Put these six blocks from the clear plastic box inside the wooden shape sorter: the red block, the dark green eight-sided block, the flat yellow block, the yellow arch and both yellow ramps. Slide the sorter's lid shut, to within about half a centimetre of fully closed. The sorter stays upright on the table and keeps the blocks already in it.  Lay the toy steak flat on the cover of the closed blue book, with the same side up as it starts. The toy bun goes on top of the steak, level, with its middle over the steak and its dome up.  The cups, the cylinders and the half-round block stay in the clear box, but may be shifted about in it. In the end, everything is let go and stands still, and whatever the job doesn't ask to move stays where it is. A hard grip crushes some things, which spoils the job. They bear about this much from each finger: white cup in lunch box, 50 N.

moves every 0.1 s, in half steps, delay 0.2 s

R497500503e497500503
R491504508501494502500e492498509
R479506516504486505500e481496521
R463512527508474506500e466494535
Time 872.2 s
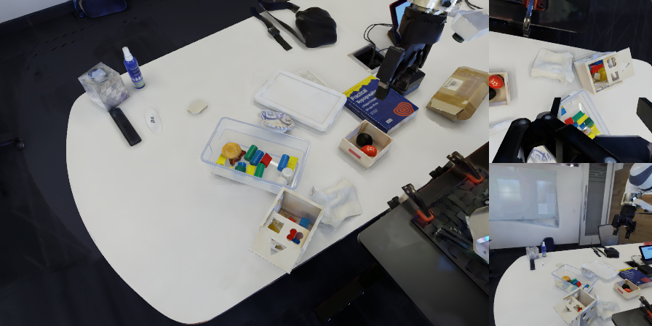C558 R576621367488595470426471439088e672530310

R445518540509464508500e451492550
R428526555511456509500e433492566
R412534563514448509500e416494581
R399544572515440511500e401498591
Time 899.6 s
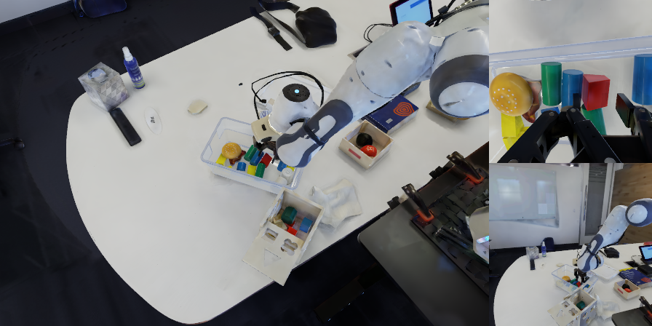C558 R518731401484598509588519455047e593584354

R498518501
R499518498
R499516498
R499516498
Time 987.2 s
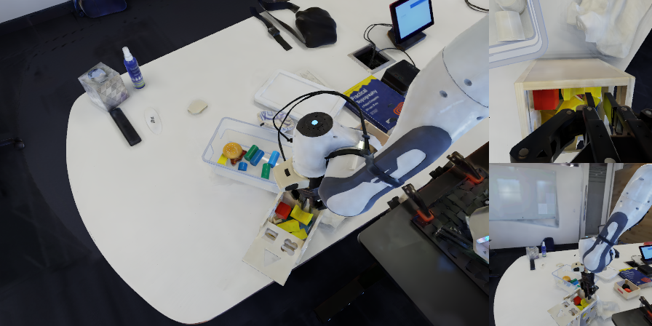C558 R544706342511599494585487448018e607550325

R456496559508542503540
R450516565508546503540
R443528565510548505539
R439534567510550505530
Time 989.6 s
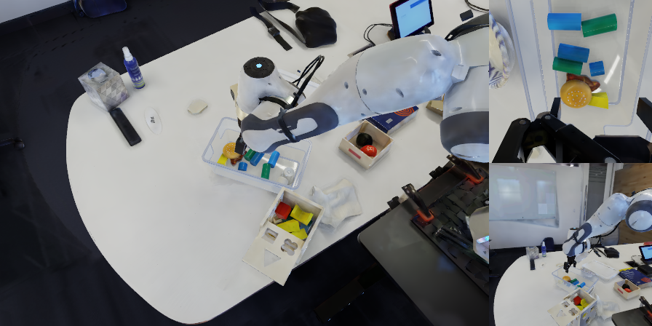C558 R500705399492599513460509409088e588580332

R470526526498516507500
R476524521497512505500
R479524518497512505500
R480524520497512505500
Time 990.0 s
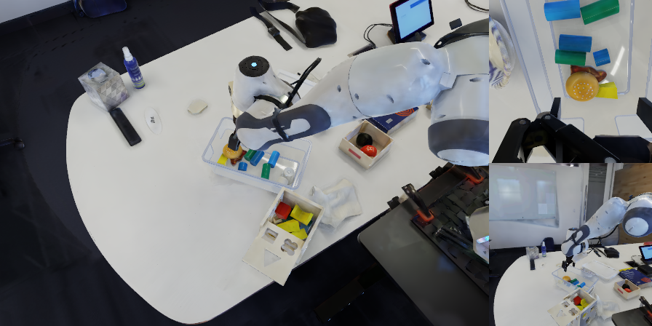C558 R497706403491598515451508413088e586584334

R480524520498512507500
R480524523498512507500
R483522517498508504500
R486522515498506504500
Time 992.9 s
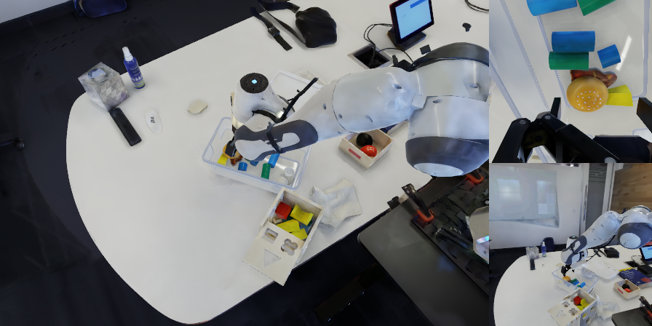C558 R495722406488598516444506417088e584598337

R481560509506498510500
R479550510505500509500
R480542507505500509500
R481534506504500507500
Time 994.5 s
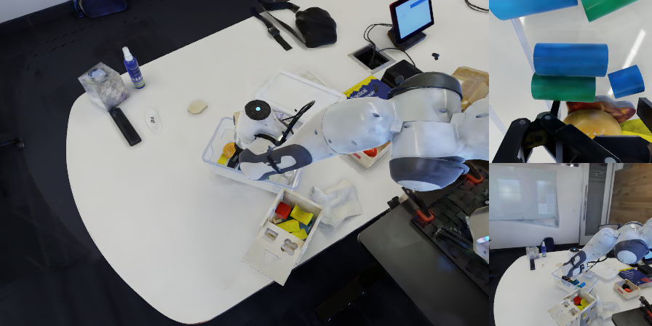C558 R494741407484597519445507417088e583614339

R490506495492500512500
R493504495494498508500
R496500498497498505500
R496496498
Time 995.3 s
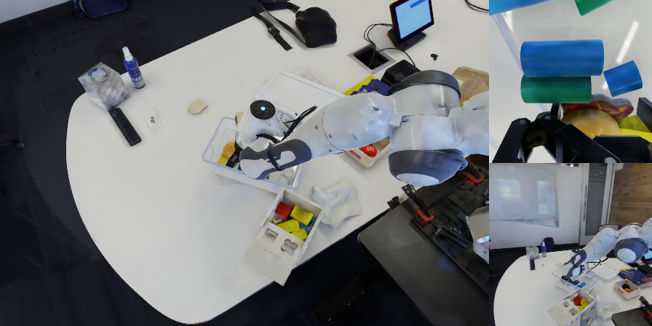C558 R492742406478596516444501417088e584615342

R502496499
R503496497
R503496497
R503498497
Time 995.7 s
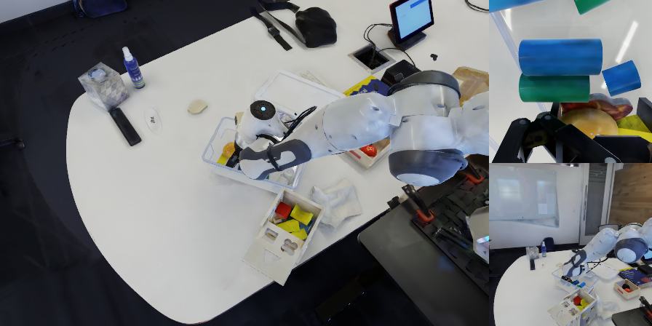C558 R492742406477596516444501417088e584615342

R504498499
R504498499
R504500499
R504500499
R504500499499500498460
R504500499499500498460
R504498499499500498460
R504498499499500498460
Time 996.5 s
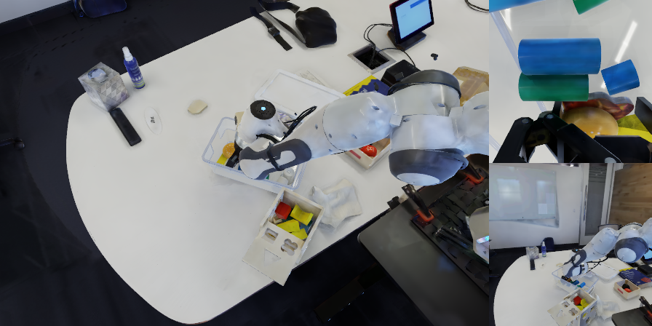C558 R491742406477596516444501417085e584614342

R502498499499500498460
R502500499500500500460
hold
hold
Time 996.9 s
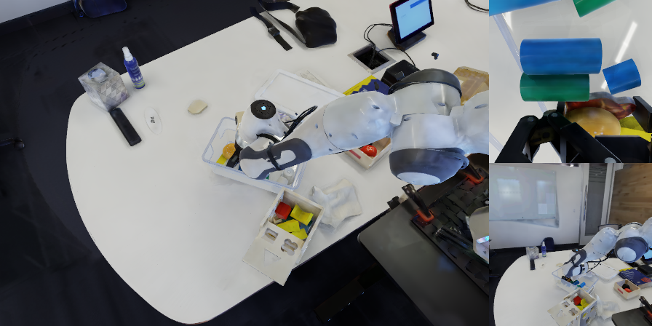C558 R492742406477596516444501417078e584614342

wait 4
R500488500
R502478499
R505446496
R509418492
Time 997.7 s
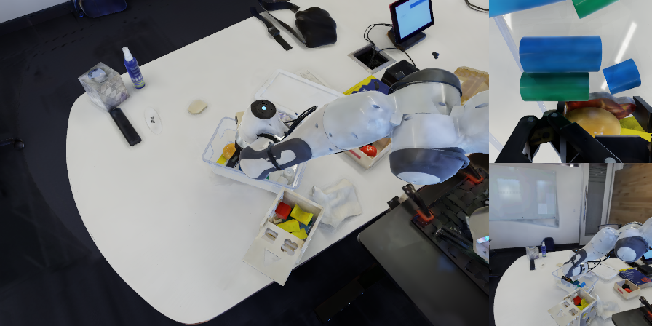C558 R492741406478596516444501417078e584612342

R514390488503500503490
R521372484
R530362482503500503490
R535360483
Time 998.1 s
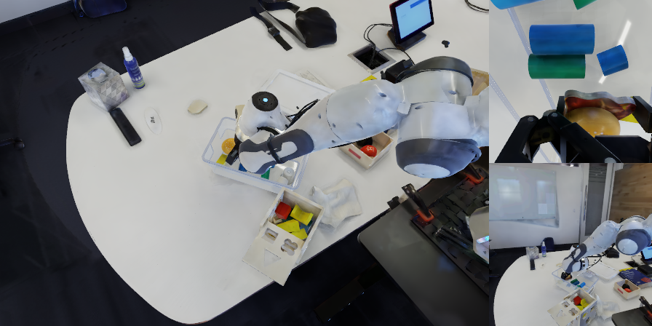C558 R492731406476596516445500417078e584604340

R538378486503502500490
R538398488
R532436494
R524468497
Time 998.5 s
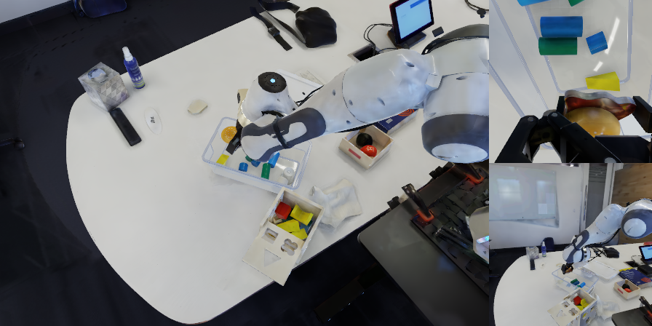C558 R493714404474595516445499416078e586588337

R518490503
R511498506
R506498510
R501496510
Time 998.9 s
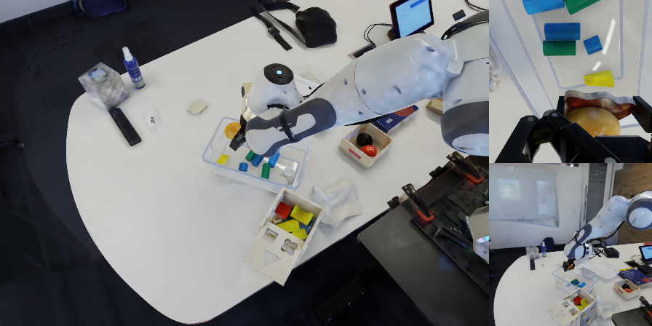C558 R496706401474595516445499417078e588579335

R495496507
R495498504
R494500502
R496500501
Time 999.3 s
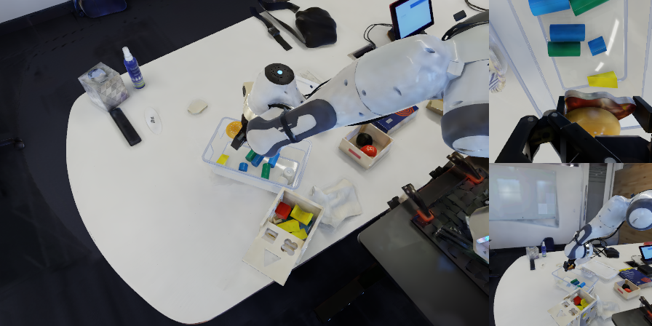C558 R497706402475595517445501417078e588579334

R496500501
R496502501
R496502501
R496502501
R496502501
R496502501
R496502501
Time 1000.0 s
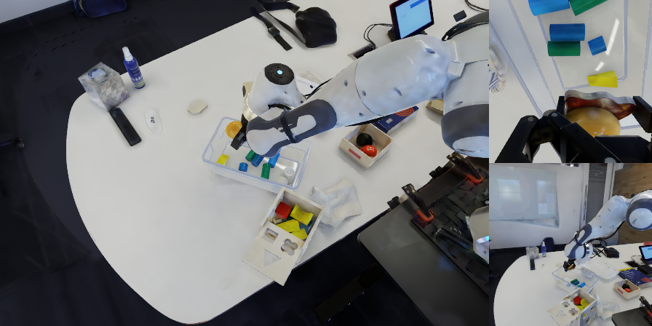C558 R497706402475595517444501417078e588579334

R497502503
R497502503
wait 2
R509506513501502502490e501502507
R535510544502508499490e506498522
R579516588502518499490e515490548
R632522634502528499490e529480576
R690528666500538497490e547470603
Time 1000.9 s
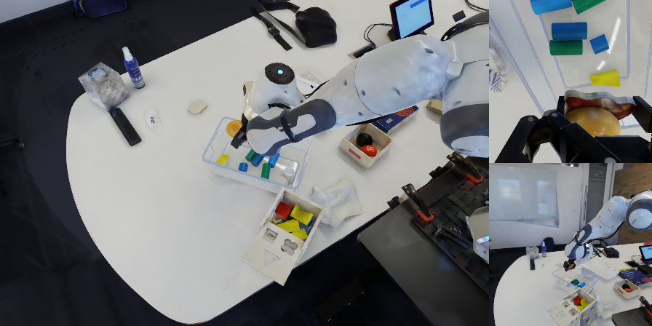C558 R498706405475595518442501418078e589580336

R737530675499544496490e565458621
R682516612497532497490e557458591
R700506596496534498490e573446590
R724498581496538501490e590436589
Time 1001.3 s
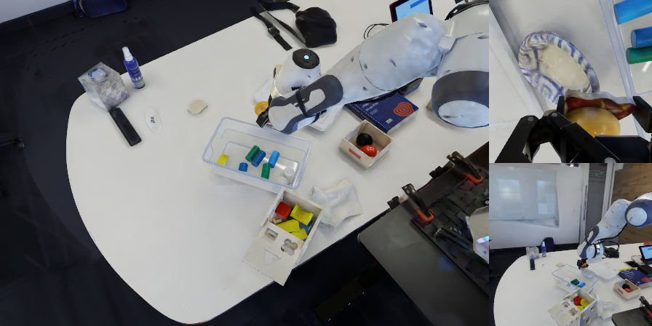C558 R525713433481595525427504431078e593580349

R772498579497546503490e613428600
R712494546496534501490e596436573
R726490531494534502490e610434571
R726484510495538504490e620432562
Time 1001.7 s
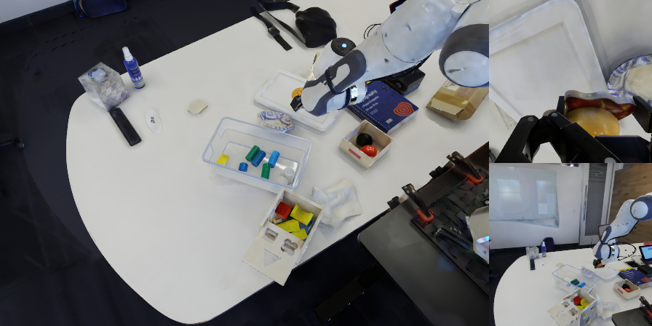C558 R559717452488595529414505449078e604576364

R748482496497542505490e636428559
R758478480497542505490e647428553
R739474461498538507490e648430539
R701466447498532507490e635432521
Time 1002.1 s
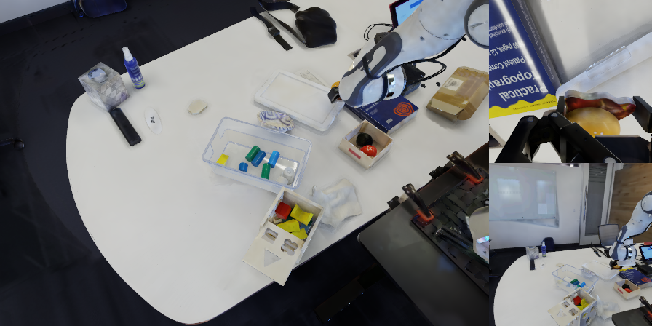C558 R596719460495595531405505469078e619571377

R656464439499526508490e612438504
R608464438499520508490e586446492
R561468445500512506490e559454486
R522472455498506504490e532464482
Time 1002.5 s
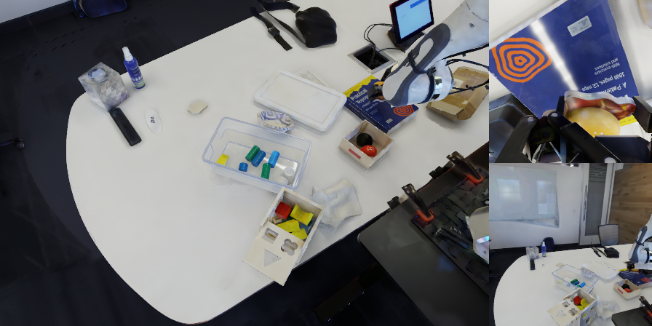C558 R630718458499595532401503487078e638566384

R495474464
R488476471
R492480475
R500482476
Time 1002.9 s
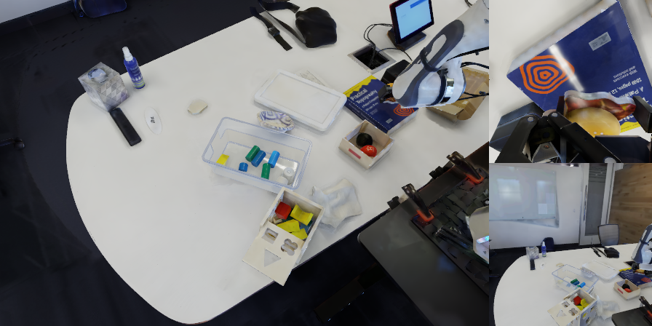C558 R635717455499595532400501494078e643563383

R503482476
R501482480
R501484486
R501490492
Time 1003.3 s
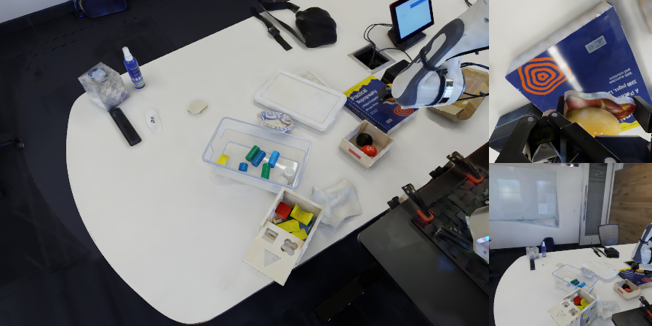C558 R635716454499595531400501493078e643563383

R500496497
hold
R500506503
R498506504
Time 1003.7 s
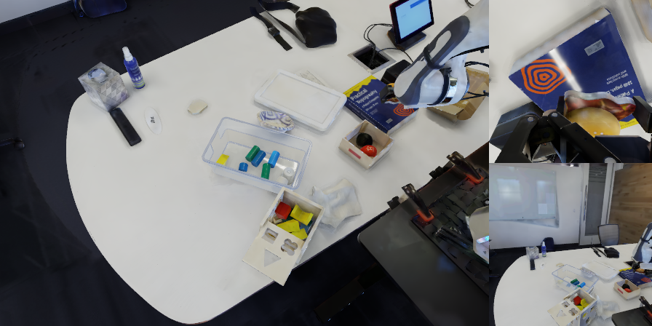C558 R635713452498595531400501491078e644560381

R498506504
R498506504
R498506504
R498506504
R498506504
R498506504
R501538507e500532524
R504600507494502500490e496580556
R507630508492500499490e497604569
R506612510494500500490e496592559
R505574515
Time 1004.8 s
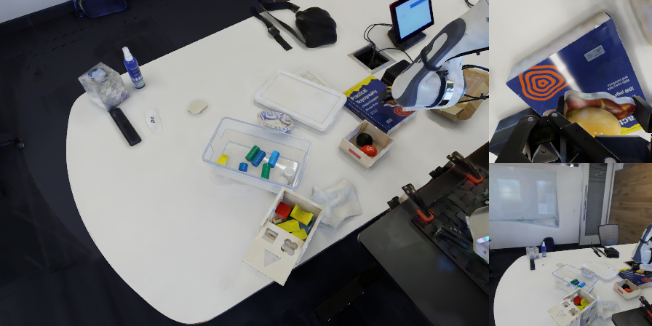C558 R635719451498596529400501492078e644563384

R500534516
R500508516
R499500511
R501502507
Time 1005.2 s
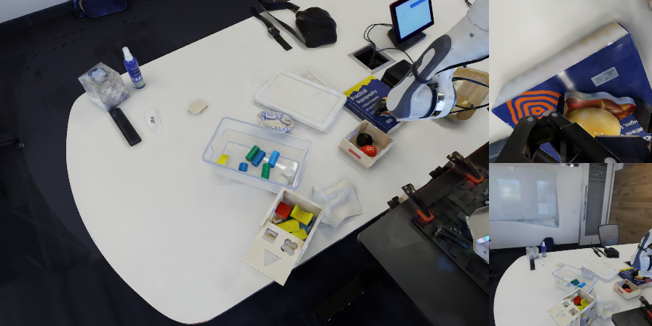C558 R636730451499596528400501492078e644573390

R503502503
hold
hold
hold
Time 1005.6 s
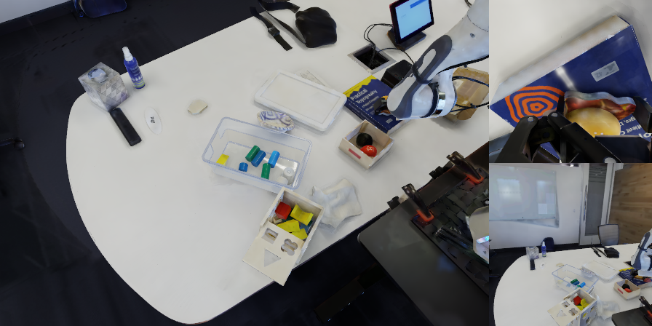C558 R635730452498596528400501492078e644574390

hold
R500500497497500500514
R500500497497500500510
R500500497499500498510
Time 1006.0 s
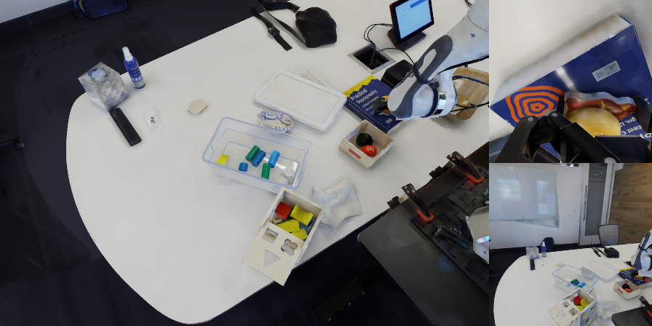C558 R636730452498596528400501492078e644574390

hold
hold
hold
hold
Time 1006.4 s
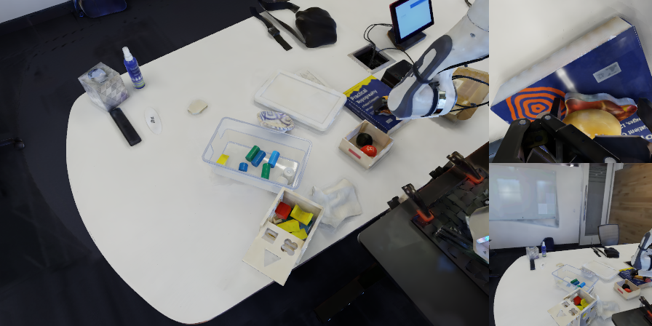C558 R636731452499596527400501492088e644574390

hold
hold
hold
hold
